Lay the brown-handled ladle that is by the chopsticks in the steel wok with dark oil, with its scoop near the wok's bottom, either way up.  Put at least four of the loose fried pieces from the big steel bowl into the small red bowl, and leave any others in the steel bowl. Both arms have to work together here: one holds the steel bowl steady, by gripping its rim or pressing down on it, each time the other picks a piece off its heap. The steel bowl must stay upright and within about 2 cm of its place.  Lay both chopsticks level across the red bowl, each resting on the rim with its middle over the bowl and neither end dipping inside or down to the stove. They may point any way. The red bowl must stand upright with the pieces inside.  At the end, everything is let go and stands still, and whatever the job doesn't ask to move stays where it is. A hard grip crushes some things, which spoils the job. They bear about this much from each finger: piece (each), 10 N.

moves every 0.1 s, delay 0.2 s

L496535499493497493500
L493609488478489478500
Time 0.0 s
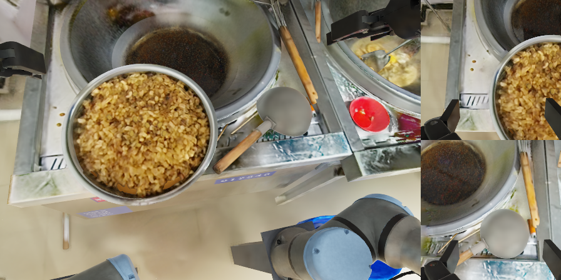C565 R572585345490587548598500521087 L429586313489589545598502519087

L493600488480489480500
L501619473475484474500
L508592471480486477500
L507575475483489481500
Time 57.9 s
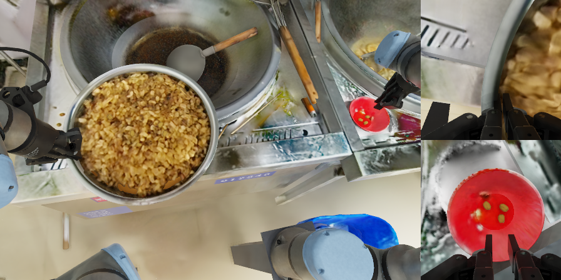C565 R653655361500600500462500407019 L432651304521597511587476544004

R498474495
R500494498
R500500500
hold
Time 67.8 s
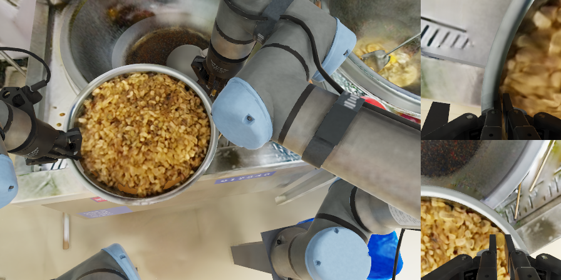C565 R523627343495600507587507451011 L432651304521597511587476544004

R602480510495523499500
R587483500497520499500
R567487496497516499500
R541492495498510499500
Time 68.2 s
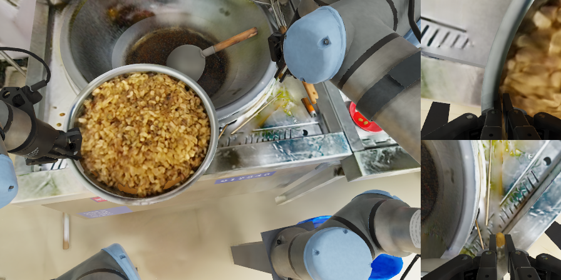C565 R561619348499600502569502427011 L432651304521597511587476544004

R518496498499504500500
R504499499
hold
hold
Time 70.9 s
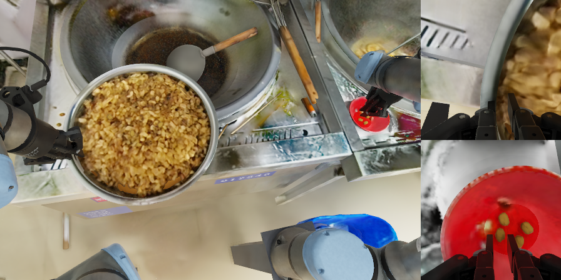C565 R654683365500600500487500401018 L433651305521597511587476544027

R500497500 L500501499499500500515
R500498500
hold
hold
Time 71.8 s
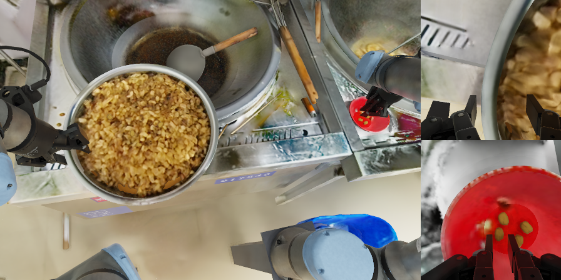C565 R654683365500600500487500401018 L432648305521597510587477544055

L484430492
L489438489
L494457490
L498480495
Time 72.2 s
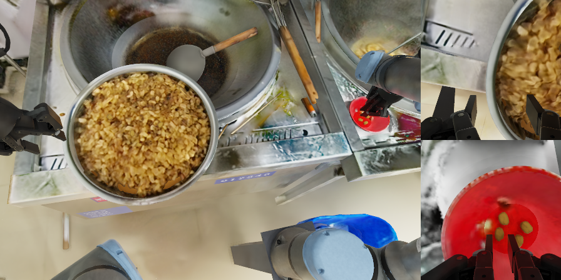C565 R654683365500600500487500401018 L426625302521597510587477544055

L499495499
hold
hold
hold
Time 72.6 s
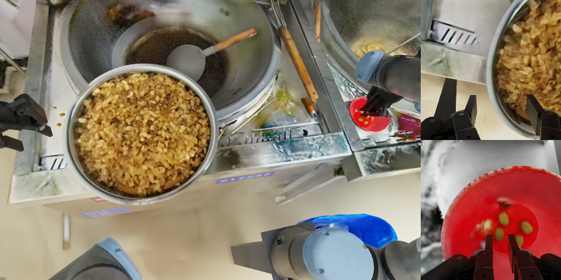C565 R654683365500600500487500401018 L426620301521597510587477544055

hold
R491487503501501501500
R469456510502505502500
R440418513502508505500
R423396509502511506500
R424400497502510506500
R445430492502507504500
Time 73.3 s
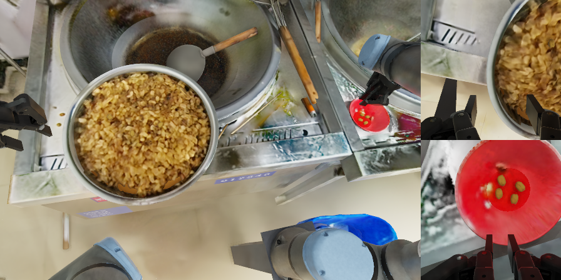C565 R637659368495600502478501402018 L426620301521597510587477544055

R474467495501503502500
R493492500
hold
hold
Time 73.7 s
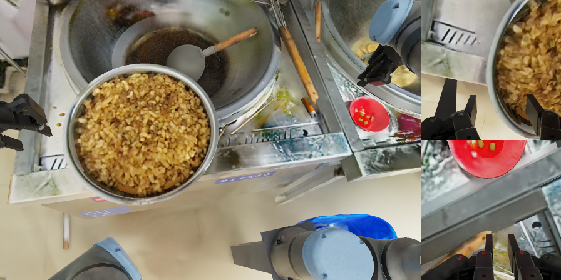C565 R623641366492600504472502404018 L426620301521597510587477544055

hold
R494505505500501501500
R479517515501503502500
R458532528502506503500
R438546535502509504500
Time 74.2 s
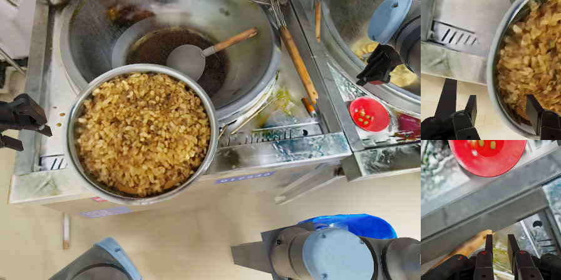C565 R621643368491599505470502405018 L426620301521597510587477544055

R425553535502511505500
R420554528502511506500
R423549519501510506500
R436539511501508506500
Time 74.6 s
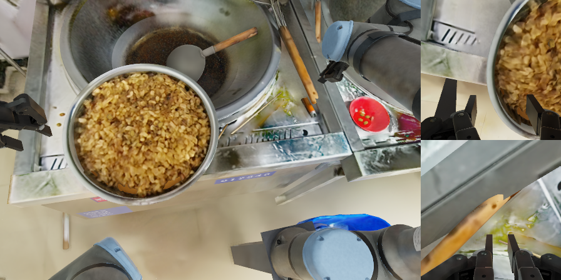C565 R596660380486599509458503409018 L426620301521597510587477544055

R458526505500505504500
R481512501
R495504499
hold
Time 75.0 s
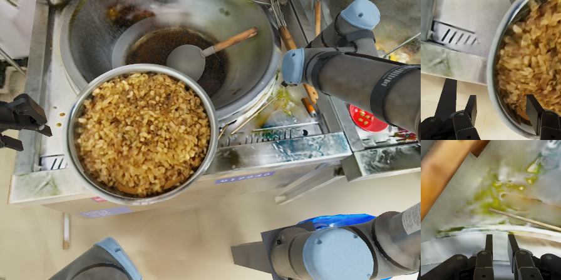C565 R578671383481598511451501413018 L426620301521597510587477544055

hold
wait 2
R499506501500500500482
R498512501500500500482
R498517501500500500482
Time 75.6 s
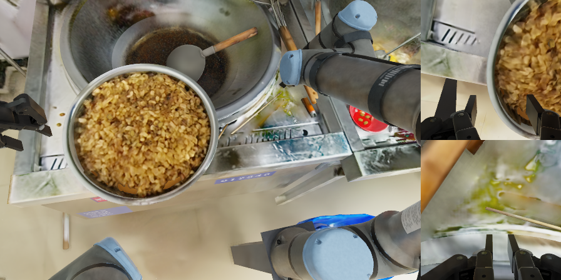C565 R578671383481598511451501413018 L426620301521597510587477544055

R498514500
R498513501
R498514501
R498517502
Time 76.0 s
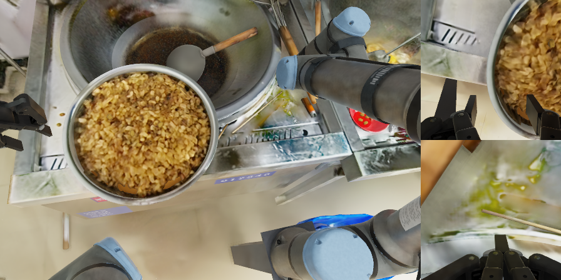C565 R577677384481598512451501413000 L426620301521597510587477544055

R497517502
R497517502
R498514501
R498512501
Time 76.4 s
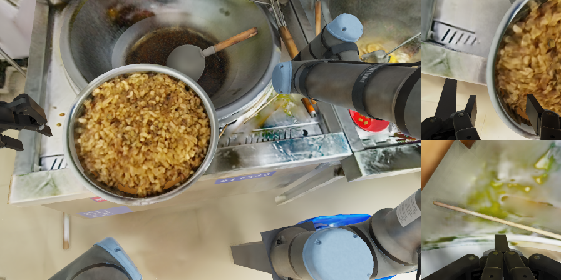C565 R576682385481598512451501413000 L426620301521597510587477544055

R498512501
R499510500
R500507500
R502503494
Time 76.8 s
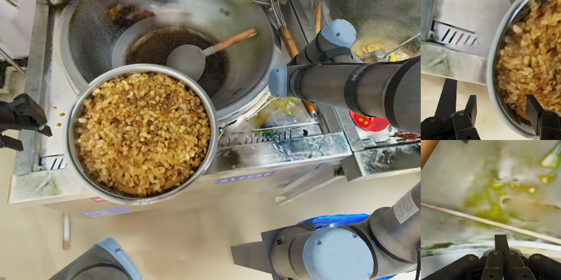C565 R575687385481598511451501413000 L426620301521597510587477544055

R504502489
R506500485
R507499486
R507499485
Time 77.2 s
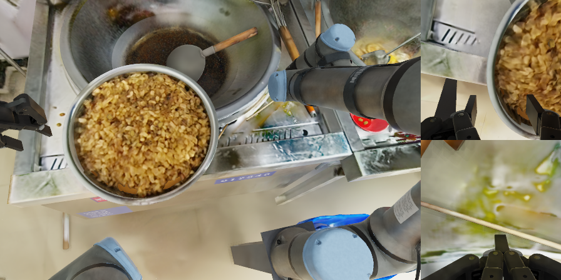C565 R576687382481598511451501413000 L426620301521597510587477544055

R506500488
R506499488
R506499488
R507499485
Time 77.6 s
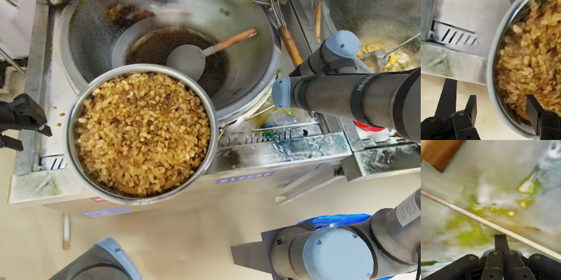C565 R578688377481598511451501413000 L426620301521597510587477544055

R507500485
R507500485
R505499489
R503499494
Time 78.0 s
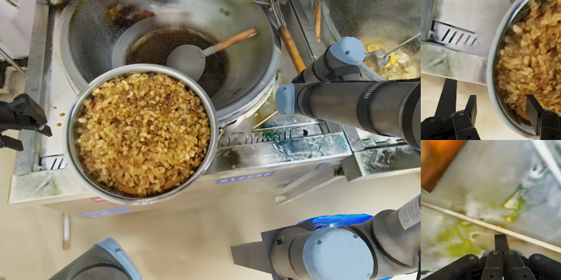C565 R580688371481598511451501413000 L426620301521597510587477544055

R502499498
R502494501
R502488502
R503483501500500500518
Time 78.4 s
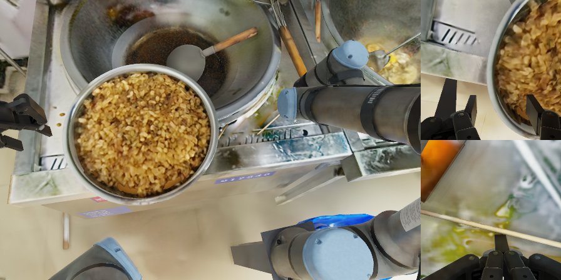C565 R581687370481598511451501413000 L426620301521597510587477544055

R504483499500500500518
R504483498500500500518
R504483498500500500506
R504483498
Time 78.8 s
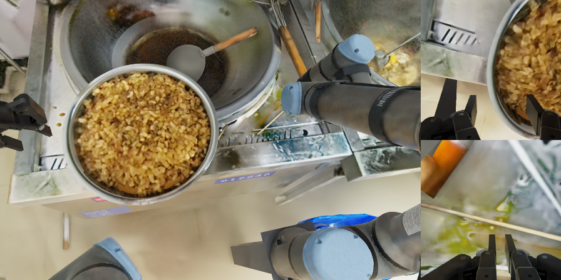C565 R582681369481598511452500413018 L426620301521597510587477544055

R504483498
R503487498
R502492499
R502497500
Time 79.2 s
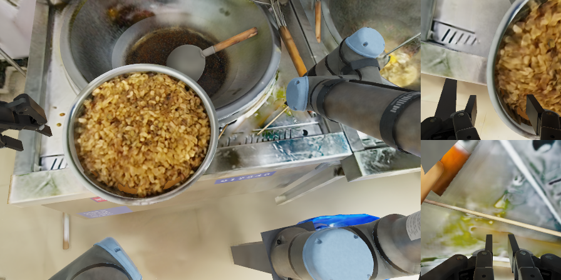C565 R583676368481598511452500413018 L426620301521597510587477544055

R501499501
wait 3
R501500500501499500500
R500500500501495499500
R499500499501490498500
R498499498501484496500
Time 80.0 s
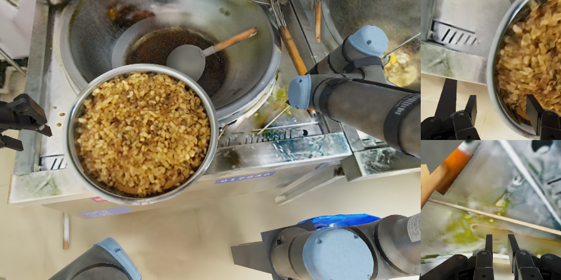C565 R583675368481598511453501412018 L426620301521597510587477544055

R497498497501479495500
R497498497501475494500
R496497497501472494500
R496497496502470493500
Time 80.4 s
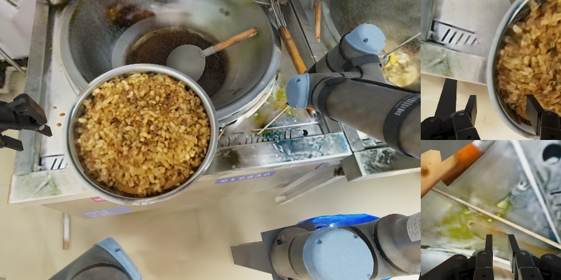C565 R583675367485598508476504403018 L426620301521597510587477544055

R496497496502468493500
R497497496501468493500
R497497495500468494500
R497495496499468494500
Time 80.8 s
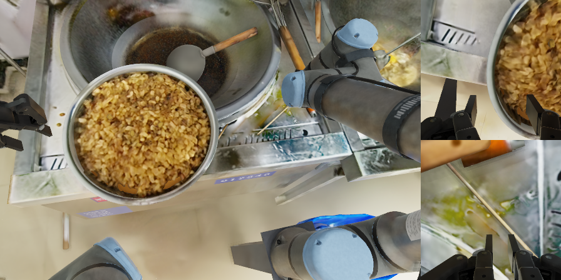C565 R582674366491599505516506402018 L426620301521597510587477544055

R497496496499470495500
R498496497499472495500
R498497497500476496500
R498496498499480497500
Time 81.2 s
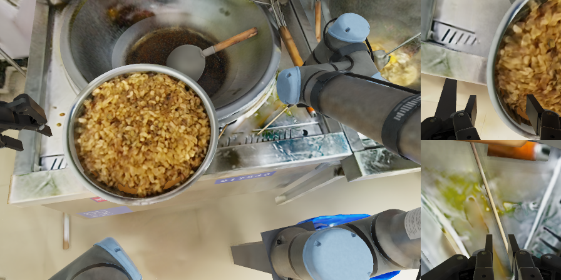C565 R581673364496600501553503415018 L426620301521597510587477544055

R498497499499485498500
R499498499499490498500
R500499500500496499500
hold
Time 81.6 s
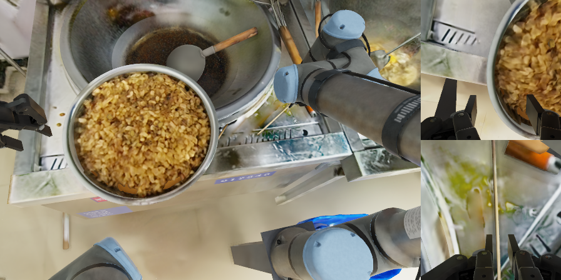C565 R580672363500600500569500428018 L426620301521597510587477544055

hold
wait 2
R499506500
R499512501
R499518500
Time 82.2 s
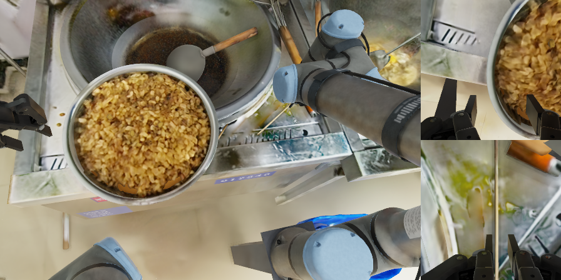C565 R580672364500600500570500428018 L426620301521597510587477544055

R500518500
R500513499
R500512499
R500514499
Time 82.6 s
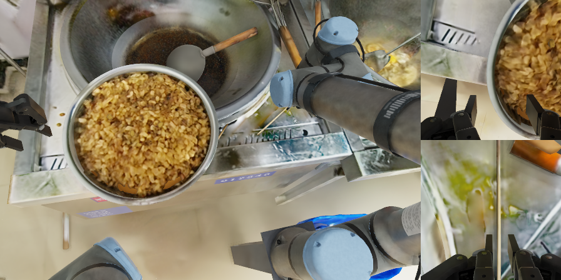C565 R580677364500600500570500428018 L426620301521597510587477544055

R500518498
R500518498
R500516498
R500514499
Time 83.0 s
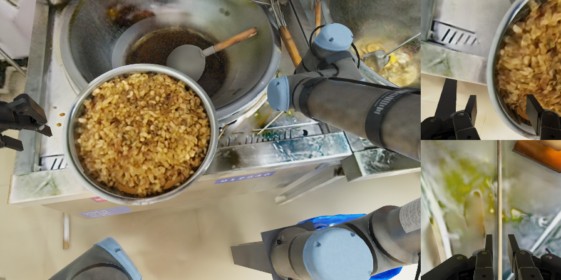C565 R580682364500600500570500428018 L426620301521597510587477544055

R500513499
R500510499
R500508499
R500504499
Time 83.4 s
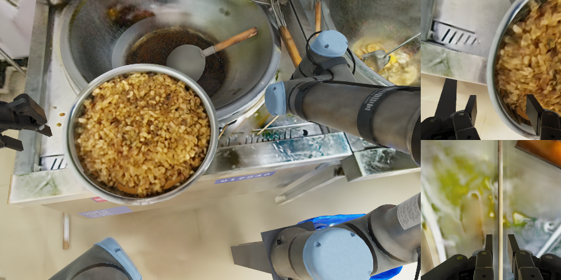C565 R580687364500600500570500428018 L426620301521597510587477544055

R500503499
R500502498500499500482
R500502498500499500482
R500501499500499500482
